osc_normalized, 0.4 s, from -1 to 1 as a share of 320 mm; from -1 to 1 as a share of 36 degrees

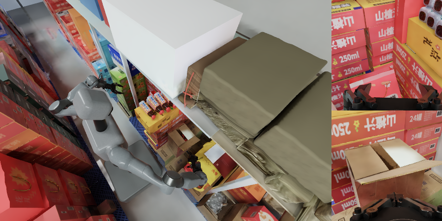R 530 -359 392, 34 78 -53, 92 -40 0, 0. L 296 451 643, 76 -31 -57, -37 -93 1, 89. Camera 97 -615 1795, 30 46 -84, 83 -56 0

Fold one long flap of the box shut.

[0.000, 0.051, -0.008, 0.000, 0.000, 0.000, 1.00, 0.000, 0.000, 0.000, 0.000, 0.000, 0.000, -1.00]
